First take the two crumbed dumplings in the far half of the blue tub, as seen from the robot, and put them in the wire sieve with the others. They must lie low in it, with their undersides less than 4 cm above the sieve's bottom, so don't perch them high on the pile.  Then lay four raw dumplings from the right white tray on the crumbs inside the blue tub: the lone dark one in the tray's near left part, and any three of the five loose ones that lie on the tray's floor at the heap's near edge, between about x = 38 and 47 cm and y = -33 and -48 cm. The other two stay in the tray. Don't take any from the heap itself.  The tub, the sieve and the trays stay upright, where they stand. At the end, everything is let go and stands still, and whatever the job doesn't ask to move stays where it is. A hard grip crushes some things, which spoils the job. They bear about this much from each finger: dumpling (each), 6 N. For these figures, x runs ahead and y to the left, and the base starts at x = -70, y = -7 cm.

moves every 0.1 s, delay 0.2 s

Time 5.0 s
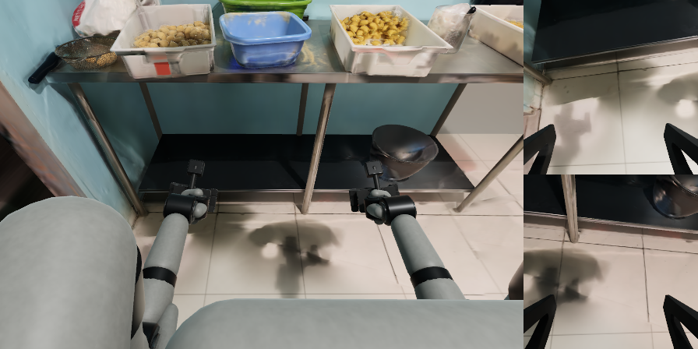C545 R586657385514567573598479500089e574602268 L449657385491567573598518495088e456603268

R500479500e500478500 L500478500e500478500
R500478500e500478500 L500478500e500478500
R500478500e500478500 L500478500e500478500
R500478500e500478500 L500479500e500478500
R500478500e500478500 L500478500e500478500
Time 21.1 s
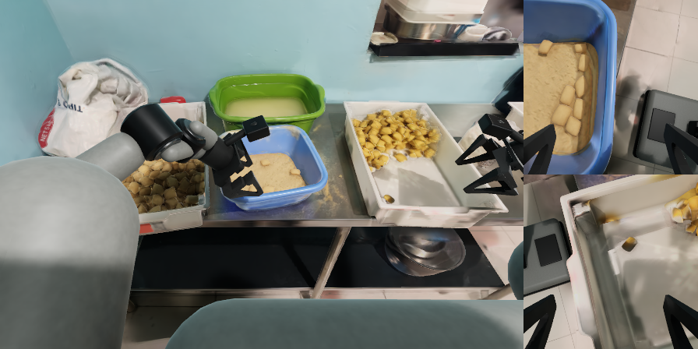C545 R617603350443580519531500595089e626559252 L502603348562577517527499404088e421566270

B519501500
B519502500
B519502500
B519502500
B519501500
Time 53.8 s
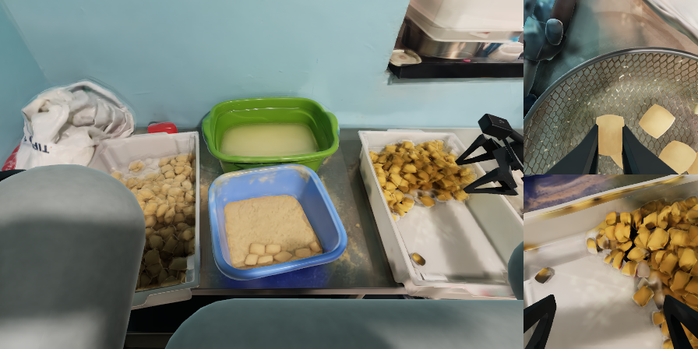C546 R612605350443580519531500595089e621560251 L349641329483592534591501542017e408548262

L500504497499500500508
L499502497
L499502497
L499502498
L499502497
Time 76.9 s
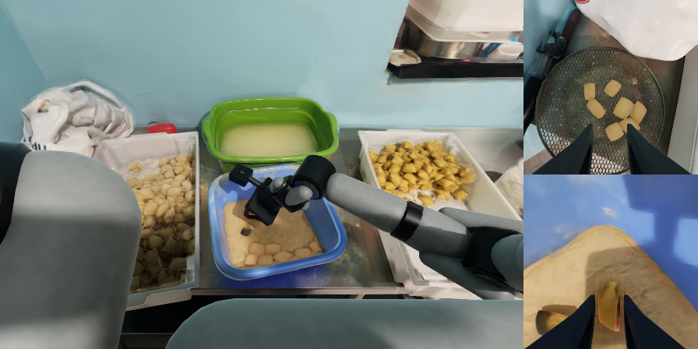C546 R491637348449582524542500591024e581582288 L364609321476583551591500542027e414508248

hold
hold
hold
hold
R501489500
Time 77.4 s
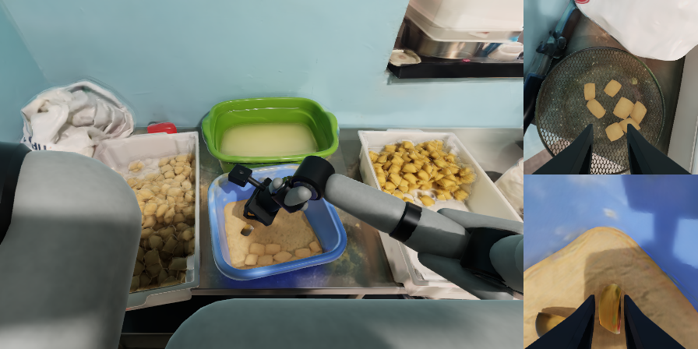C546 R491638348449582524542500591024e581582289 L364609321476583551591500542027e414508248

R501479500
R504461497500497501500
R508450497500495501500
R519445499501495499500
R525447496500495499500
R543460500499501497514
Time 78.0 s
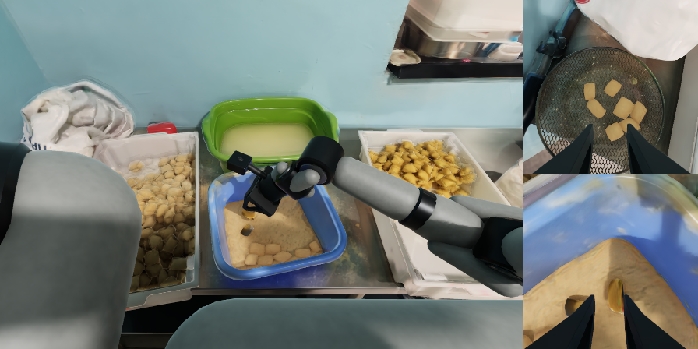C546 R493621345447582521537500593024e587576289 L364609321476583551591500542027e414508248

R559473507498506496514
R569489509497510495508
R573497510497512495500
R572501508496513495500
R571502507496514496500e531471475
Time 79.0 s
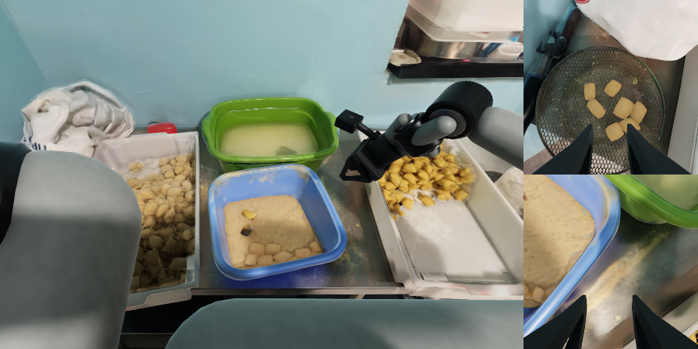C546 R555607355464587533567500574037e615553272 L364609321476583551591500542027e414508248

R572502508500518500500
R569509508500518500500
R565514509500517500500
R546529509500514501500
R530539511500511501500
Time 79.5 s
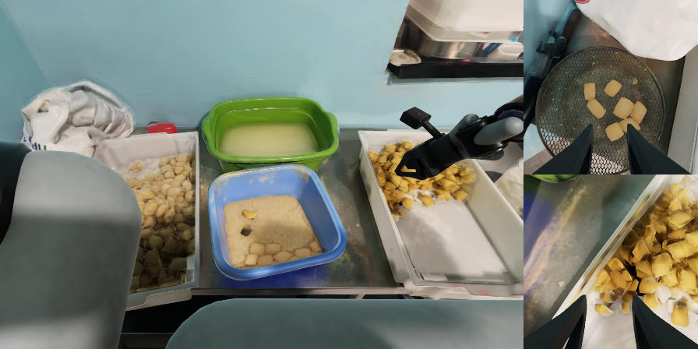C546 R590611360476587542586500550037e619547264 L364609321476583551591500542027e414508248

R509544511500507501500
R499544510501505501500
R493535508501503502500
R496526506
R498510505
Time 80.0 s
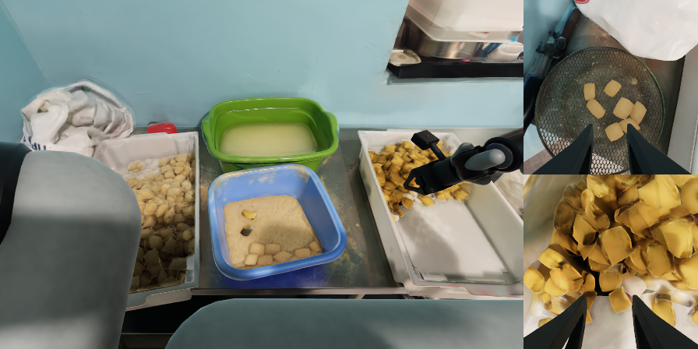C546 R598632365481587545593500538037e617558265 L364609321476583551591500542027e414508248

R497500504
R498496503
R499496502
R499496502
R499496502
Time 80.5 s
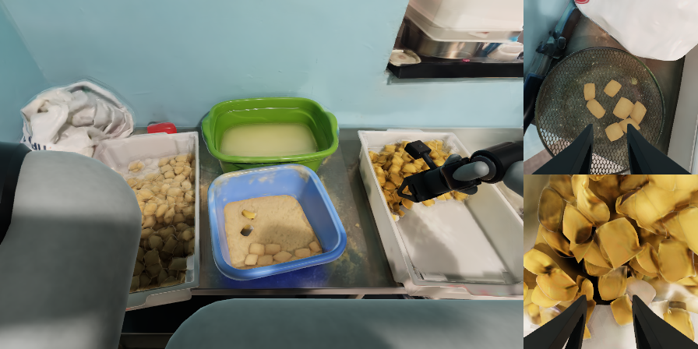C546 R598636365481587545593500537037e615563266 L364609321476583551591500542027e414508248

R500496502
R500497502
R500498501
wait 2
R499505504500498499500
R499512507500497499500
R496516507500497501500
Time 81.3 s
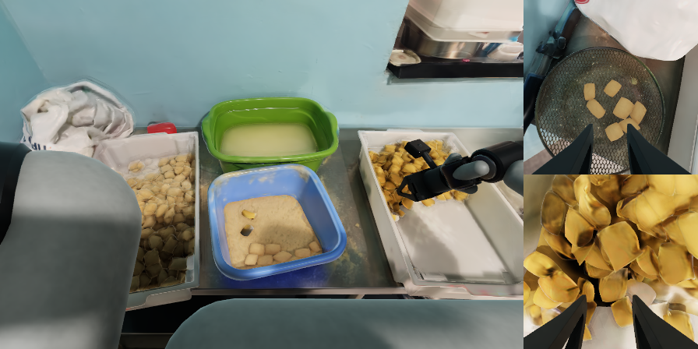C546 R598636367482587546592499538037e615564267 L364609321476583551591500542027e414508248

R495517506500497501500
R497512504
R497508502
R498504501
R499504500
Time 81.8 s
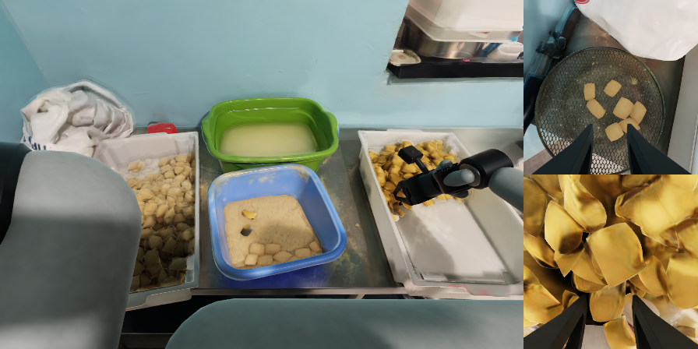C546 R598643369480587545591499541037e612567269 L364609321476583551591500542027e414508248

R498504499499500500493
R498504499499500500493
R498504499
R499505498
R499504498499500500495
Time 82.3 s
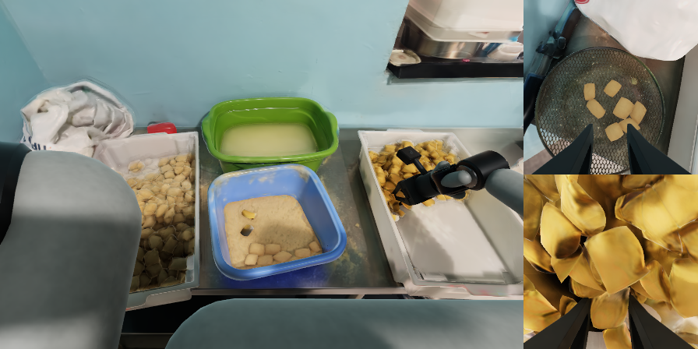C546 R597644370480587545591499541031e611568270 L364609321476583551591500542027e414508248

R499504498499500500495
R499504497
R499503497
R499503497
R499502498
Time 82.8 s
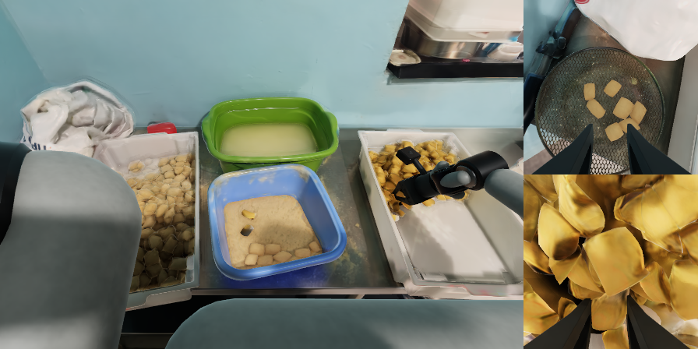C546 R597644370480587545591499541027e612567270 L364609321476583551591500542027e414508248

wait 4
R500491497
R500482495
R502466493
R506455493501500500500
R509447493
R509446491501499498500
R506457492
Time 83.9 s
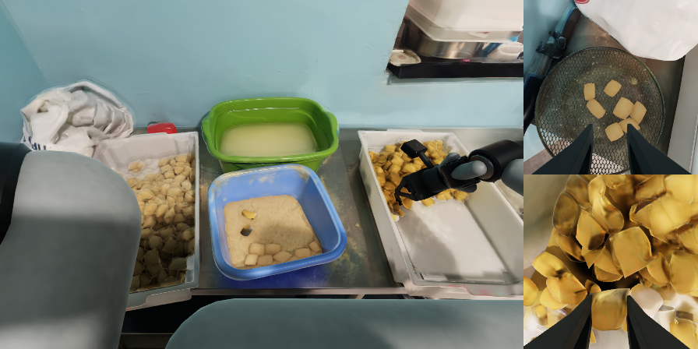C546 R596631365478587545591501542027e616560267 L364609321476583551591500542027e414508248

R506467495
R504481498
R502488501
R501493501
R500493501
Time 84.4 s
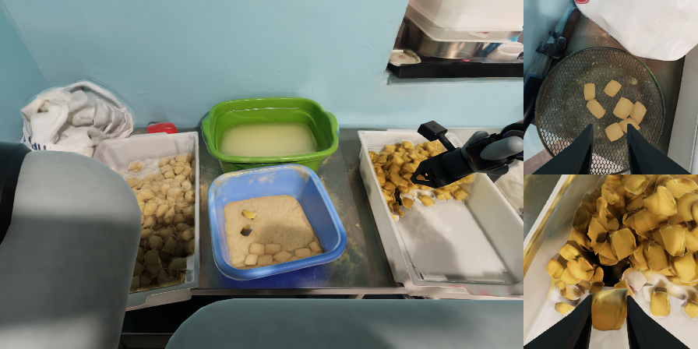C546 R598620362479587544590501543027e620550263 L364609321476583551591500542027e414508248

R500493502
R500493502
R501494501
R500495501
R500497501
R500498500
hold
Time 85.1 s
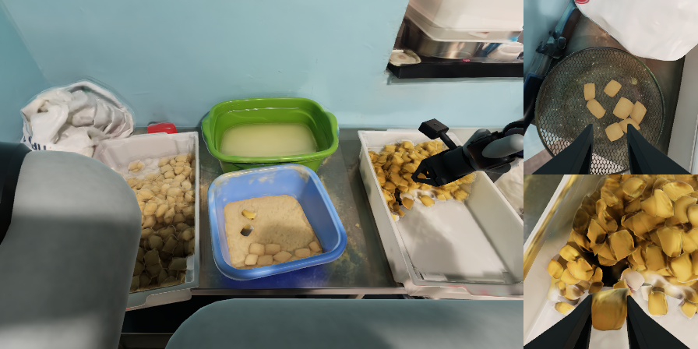C546 R598619363479587544590500543027e620549263 L364609321476583551591500542027e414508248

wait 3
R492494499500498500500
R482489497500496500500
R465484493500492500500
R454482490499489500500
R441485488499485500500
R434489488499483500500
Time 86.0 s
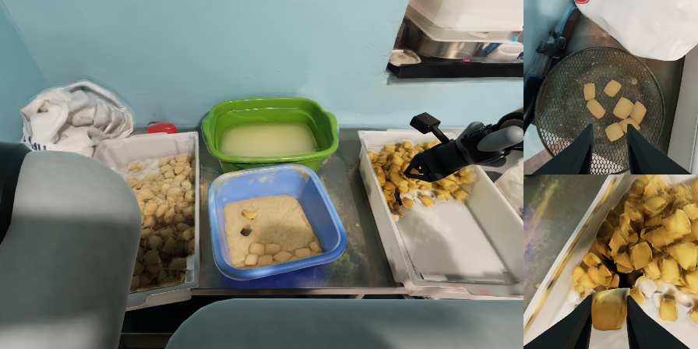C546 R586612361475587542585499552027e619548265 L364609321476583551591500542027e414508248

R429492487499481500500
R429492488499481500500
R428493489500483500500
R426493489501484501500
R426495488502484502500
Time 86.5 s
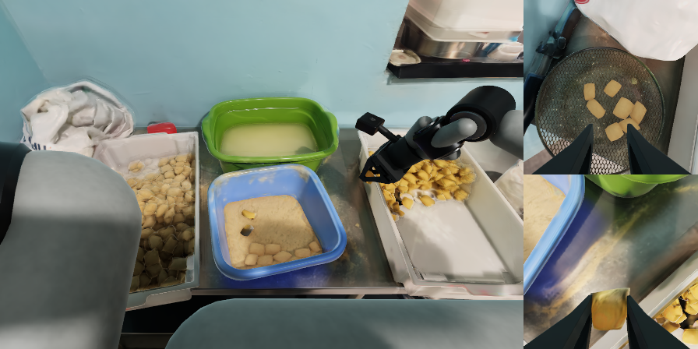C546 R553609353465589530566500575027e614554273 L364609321476583551591500542027e414508248

R428496489502485502500
R428498489501486502500
R428498490502486502500e465508531
R438512494502490501500e466509526
R446522498502493501500
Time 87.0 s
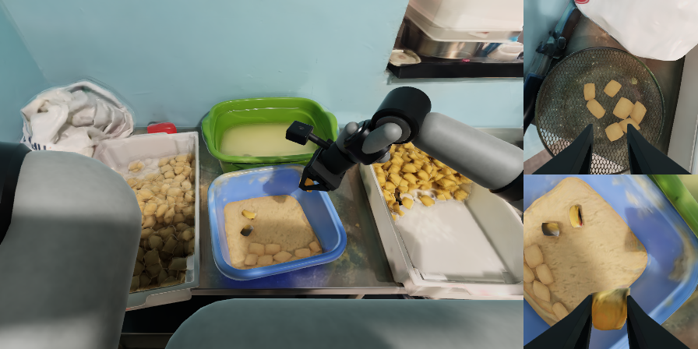C546 R517610346456588520544502590027e601563285 L364609321476583551591500542027e414508248

R467536505502498501500
R483545508501502501500
R497547509500504500500
R498543505
R495530504
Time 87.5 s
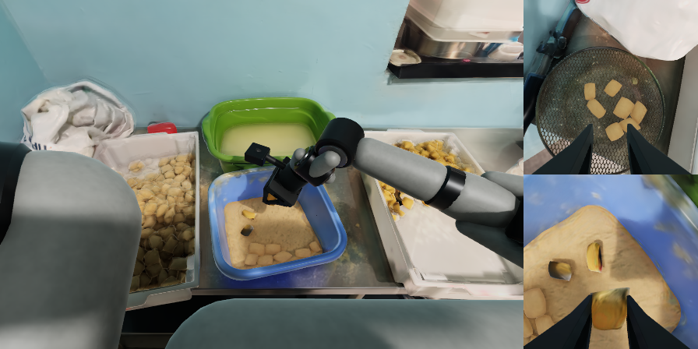C546 R504628349456587521543499590027e589570291 L364609321476583551591500542027e414508248

R496523503
R496513500500500501511
R496506498500500501511
R496503498500499500507
R496500500
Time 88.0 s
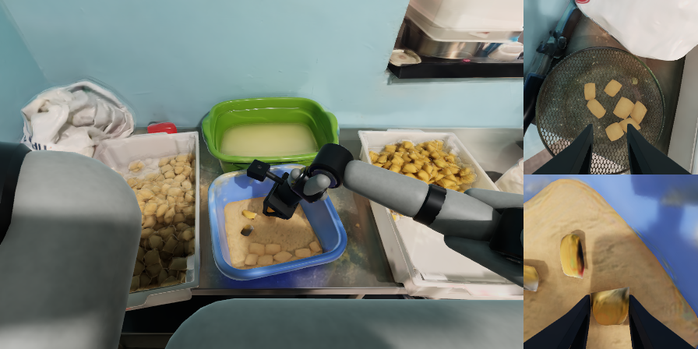C546 R504637350456587521543500590036e587574290 L364609321476583551591500542027e414508248

R497501499
R498502498
R498502498
R498500499
hold
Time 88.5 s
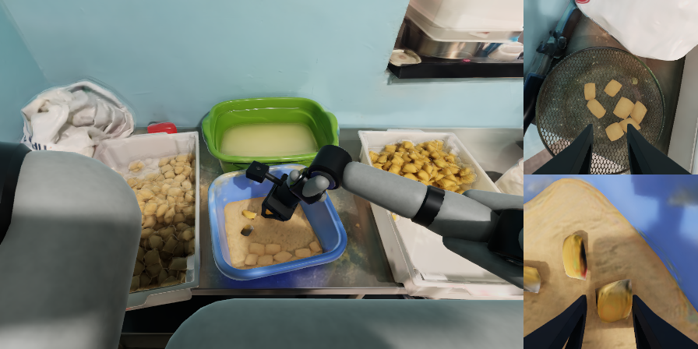C546 R503638350456587522543499590037e587574290 L364609321476583551591500542027e414508248

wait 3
R500489500
R500478500
R500460495499498501500
R502447492500497500500
R515443493
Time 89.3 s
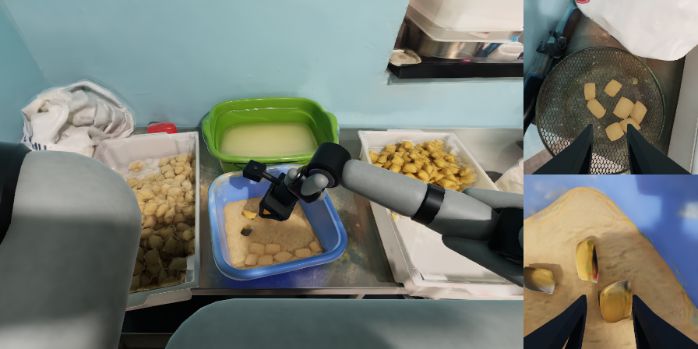C546 R501631347454587519541501591037e589572291 L364609321476583551591500542027e414508248

R524446492
R549465501500506498500
R565480507499511497500
R577494510498515496500
R578502508498515497500
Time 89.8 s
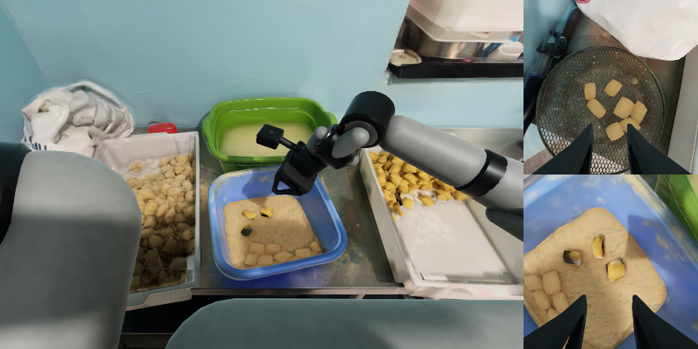C546 R516607347455586523544500590037e600561287 L364609321476583551591500542027e414508248

R576503507498514498500e534469467
R575502508498514499500e529465469
R576499509499514499500
R578501509499513498500
R576504504498512499500
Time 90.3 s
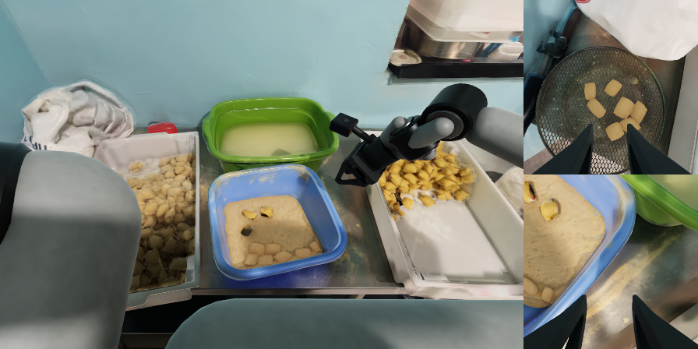C546 R553607354464587533565499576037e615548272 L364609321476583551591500542027e414508248

R576503505499512500500
R577502505499511500500
R576502504499511500500
R572507505500511500500
R568512506500510501500
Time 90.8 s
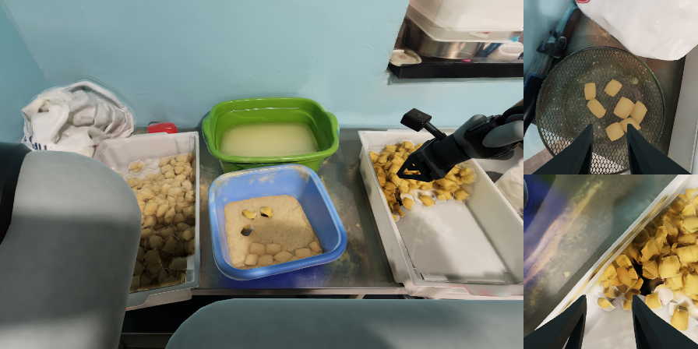C546 R591608357470587539579500562037e620537262 L364609321476583551591500542027e414508248

R552528507499509501500
R538539509500508500500
R513548509500505502500
R503550508499503502500
R499538508
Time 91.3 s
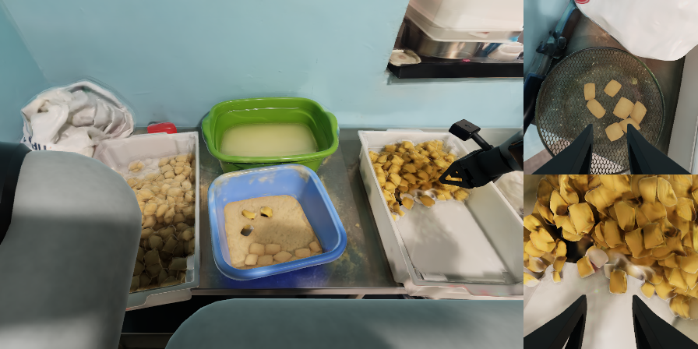C546 R616624362477587543587499549037e620543262 L364609321476583551591500542027e414508248

R499527507501502501500
R499511505
R500501503
R502497502
R502496503
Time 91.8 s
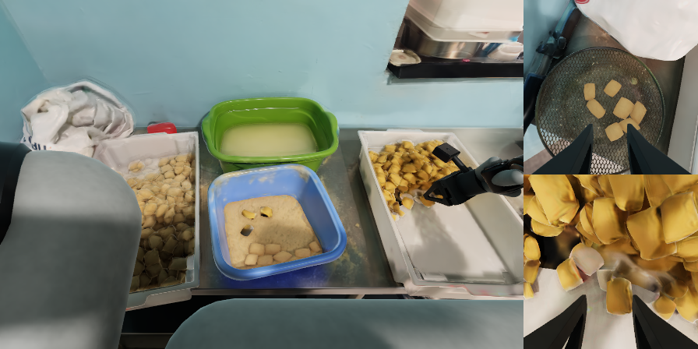C546 R615637363476587543588501547037e618555266 L364609321476583551591500542027e414508248

R501497501
hold
hold
hold
hold
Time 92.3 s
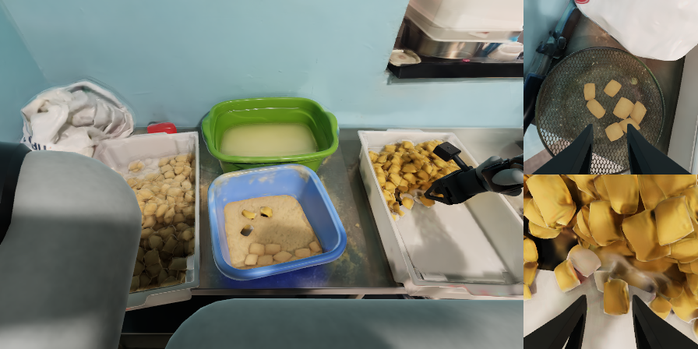C546 R616636364477587544588500547037e617555266 L364609321476583551591500542027e414508248

R502506501
R503513502
R502518502
R498519501
R498514500
R497510499
R498506500
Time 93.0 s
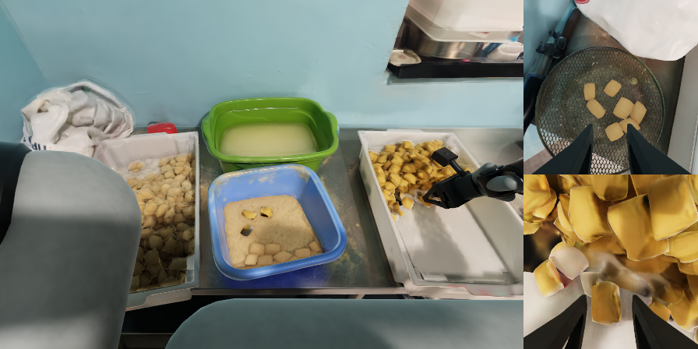C546 R617643365478587544589500546037e616559267 L364609321476583551591500542027e414508248

R498505499
R498505499499499501488
R498505499499499500488
R498504500500500500494
R498504499
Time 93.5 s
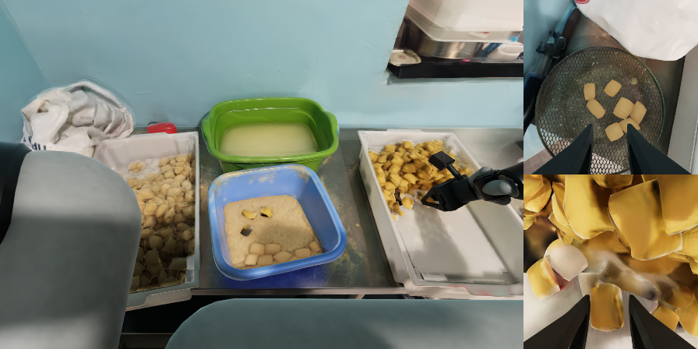C546 R617645365477587543589500546025e615561268 L364609321476583551591500542027e414508248

R498502500500500501495
R498502499500499501495
R498502499
R498502499
R499502498
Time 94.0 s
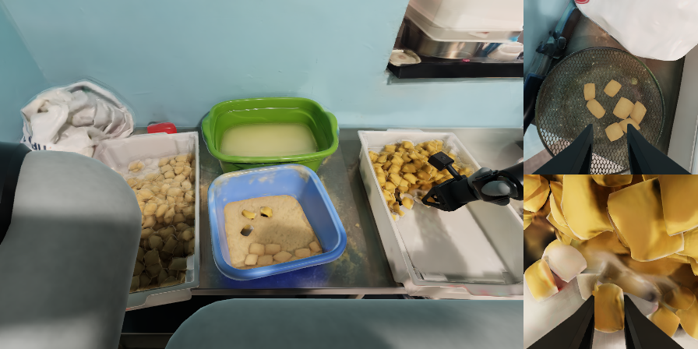C546 R617645366477587544589500547022e615562268 L364609321476583551591500542027e414508248

R499501499
hold
hold
R499491498
R498482495
R498466493
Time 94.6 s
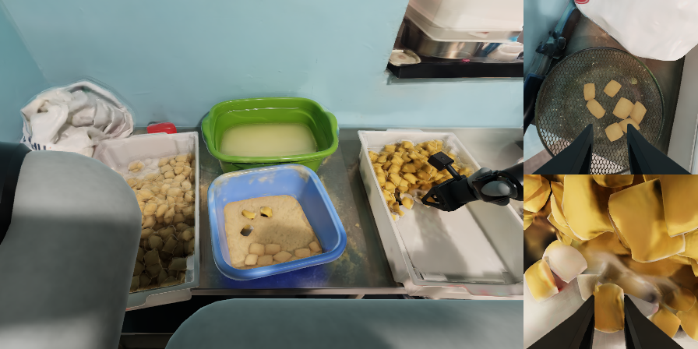C546 R617645365477587544588500547022e616559267 L364609321476583551591500542027e414508248

R501455491
R502449490
R502447489
R502455493
R503465495
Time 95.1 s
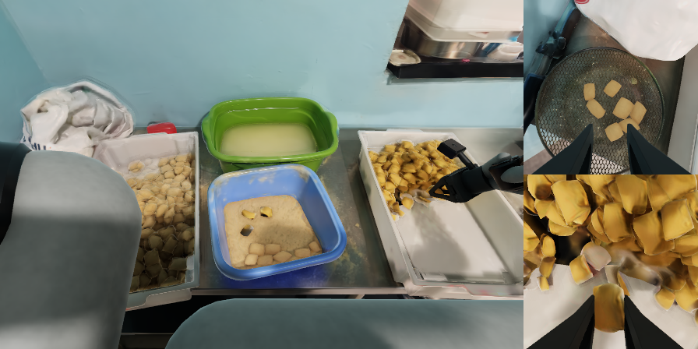C546 R614627360475586543588502547022e620548263 L364609321476583551591500542027e414508248

R502482497
R501491499
R501496499
R500496499
R500496500
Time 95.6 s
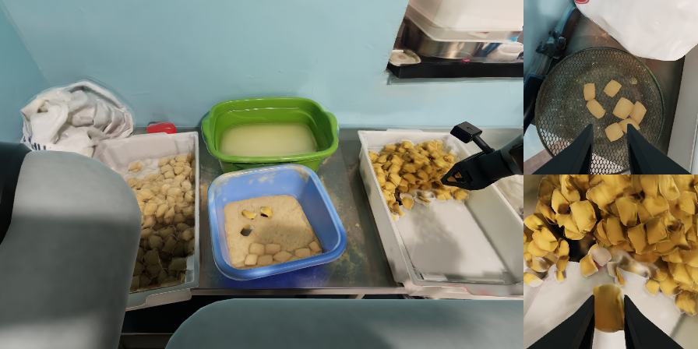C546 R615618360476586544588500547022e621539261 L364609321476583551591500542027e414508248

R500496500
R500496500
R500497500
R501498500
hold
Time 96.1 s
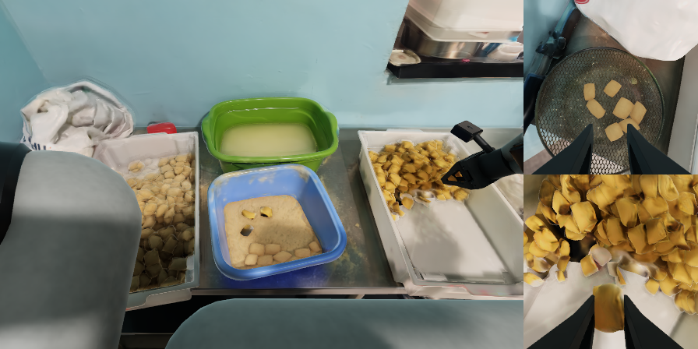C546 R615618360476587544588500547022e621538260 L364609321476583551591500542027e414508248

hold
R491495498500499500500
R481490497500497500500
R463485494500493500500
R453482492500491499500
R441485492499489499500
R436488494499488499500
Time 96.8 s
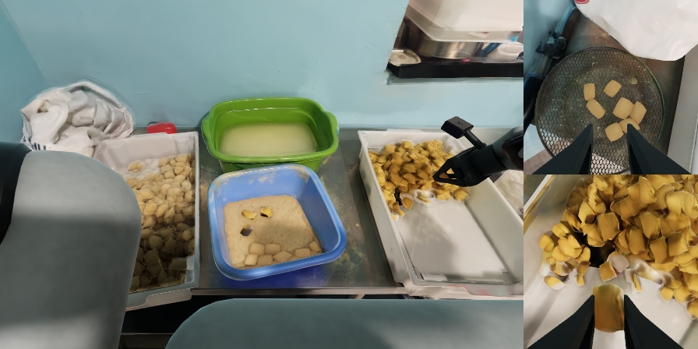C546 R601613358473587542584500554022e621536261 L364609321476583551591500542027e414508248

R429492495499487500500
R427494495500486500500
R427494494500486500500
R426494492501486501500
R426495490501486501500
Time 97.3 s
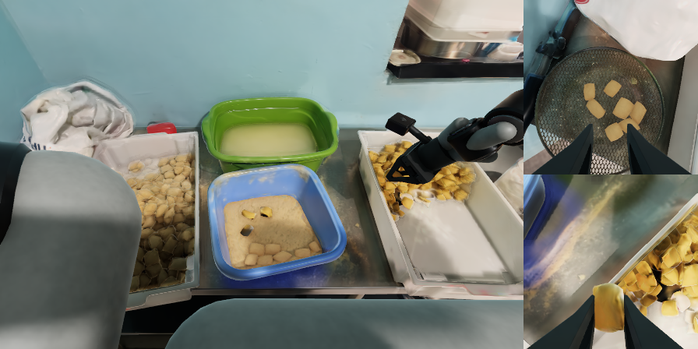C546 R568609353467589532571500571022e618543266 L364609321476583551591500542027e414508248

R427496488501487501500
R427496486502487502500
R426496485503487502500
R428497483502487502500
R427497483502487502500e467515530
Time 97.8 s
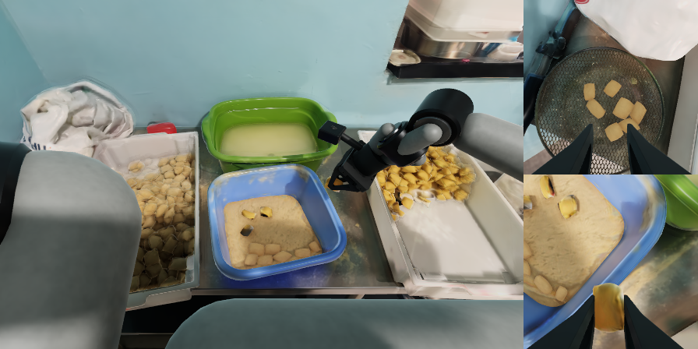C546 R533609345460588524553501585022e609556279 L364609321476583551591500542027e414508248

R435508486502488502500e468512526
R444519489502490502500
R465534494501494502500
R481545497500496502500
R497547500
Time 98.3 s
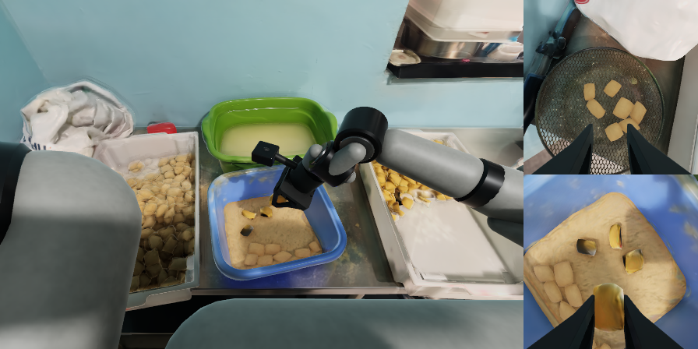C546 R504617338454587518536499593022e596565289 L364609321476583551591500542027e414508248

R499542498
R496530498
R496524498
R497513499500499501516
R496506499500499501516
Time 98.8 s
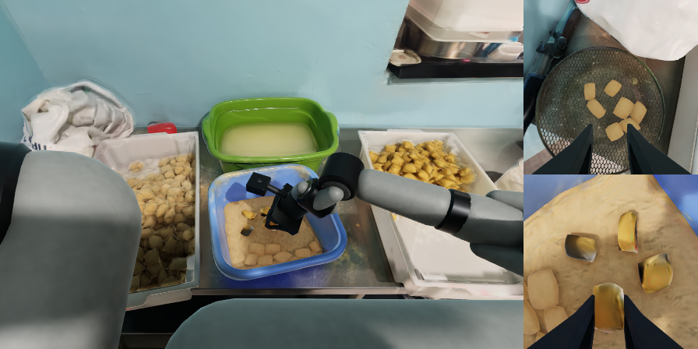C546 R504636338455587518535500594022e593570287 L364609321476583551591500542027e414508248

R496501499500499501509
R497501499
R496501498
R497501499
R497501499
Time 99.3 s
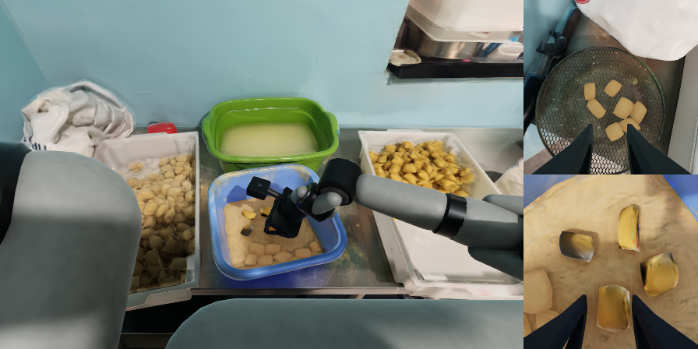C546 R504637338455587517535500594037e593571287 L364609321476583551591500542027e414508248

R498500499
R498500499
hold
hold
hold
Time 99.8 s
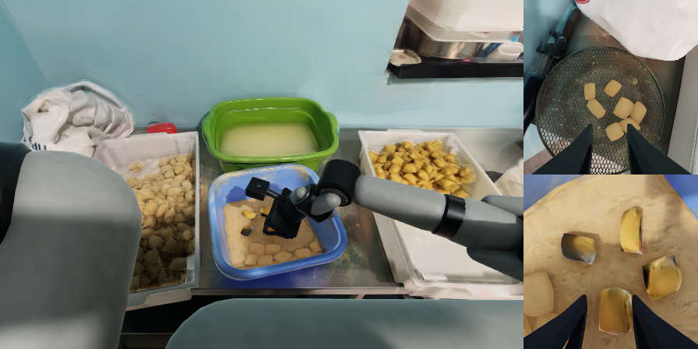C546 R504638338454587517535500594037e593571287 L364609321476583551591500542027e414508248

hold
R500490499
R500480500
R505462498501500502500
R512450500
R520447501503502502500
R521450499502501503500
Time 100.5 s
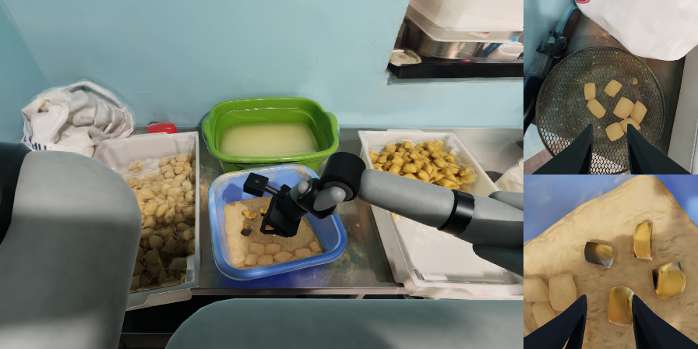C546 R503626335451586516533502594037e596568286 L364609321476583551591500542027e414508248

R518463497
R515472499501501500500
R508485498
R505494500
R503497501
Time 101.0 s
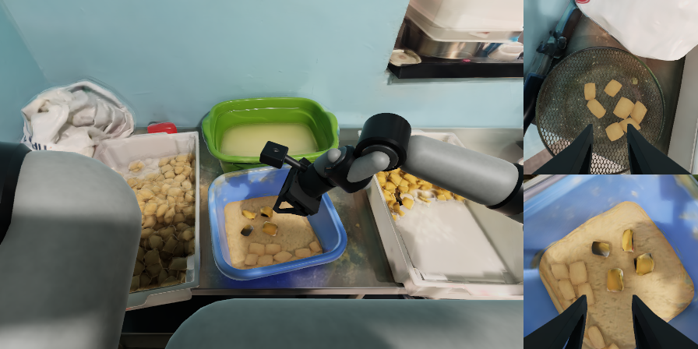C546 R509609334447583518534501594037e603560284 L364609321476583551591500542027e414508248

R503498501
R503498501
R503497501
R503498501
R502498501
R500498500
R500498500
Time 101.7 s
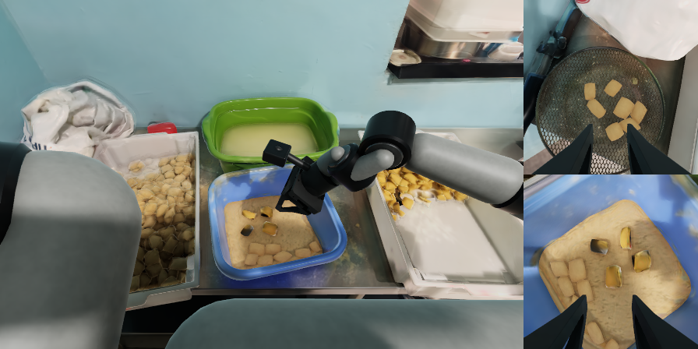C546 R510610334448583518534501594037e604559283 L364609321476583551591500542027e414508248

R499498500
hold
hold
hold
hold
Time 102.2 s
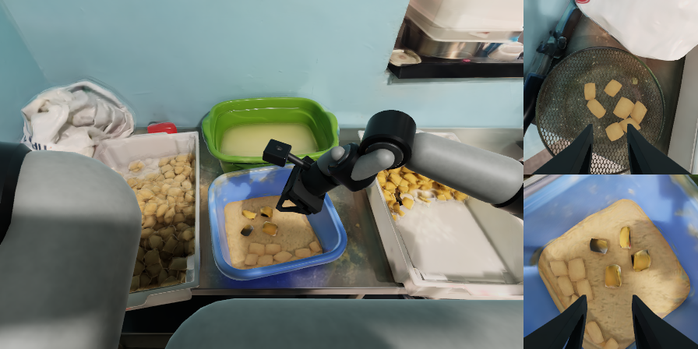C546 R510609334448583518535501594037e604559283 L364609321476583551591500542027e414508248

hold
hold
hold
hold
hold
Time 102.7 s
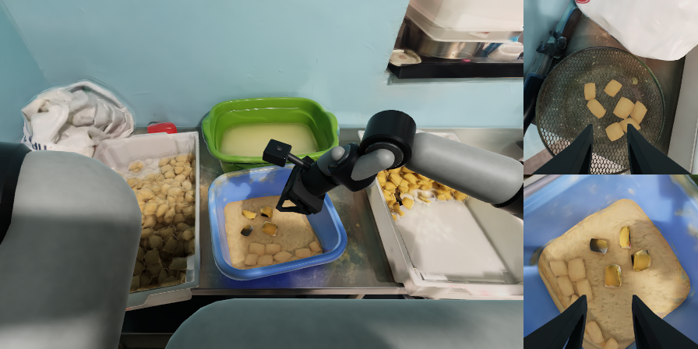C546 R510609334448583519535501594037e604559283 L364609321476583551591500542027e414508248

hold
hold
hold
